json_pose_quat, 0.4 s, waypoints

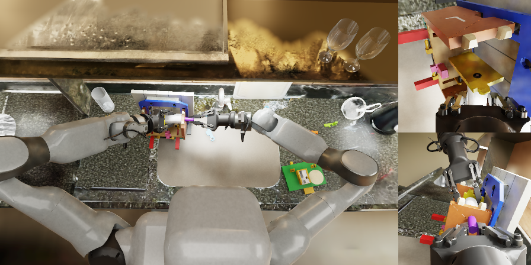R 471 27 183, 9 96 -26, 96 -2 27, 17. L 474 90 182, 42 -51 -75, 87 -3 50, 38. Camera 50 -5 1217, 33 -1 -94, 1 -100 1
{"right": {"position": [0.471, 0.027, 0.183], "rotation": [0.344, -0.506, -0.609, -0.504], "gripper": 0.017}, "left": {"position": [0.474, 0.090, 0.182], "rotation": [0.351, 0.719, 0.600, -0.004], "gripper": 0.038}}

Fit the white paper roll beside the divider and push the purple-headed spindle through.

{"right": {"position": [0.470, 0.028, 0.182], "rotation": [0.343, -0.506, -0.610, -0.504], "gripper": 0.029}, "left": {"gripper": 0.050}}
